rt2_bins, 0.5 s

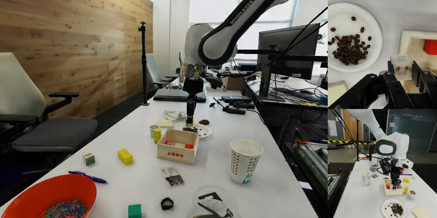R 530 -83 110, 2 2 -100, -6 100 2, 30. Camera 447 580 384, 27 -90 -33, -96 -28 1

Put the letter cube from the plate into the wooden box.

0 146 178 117 127 127 118 255
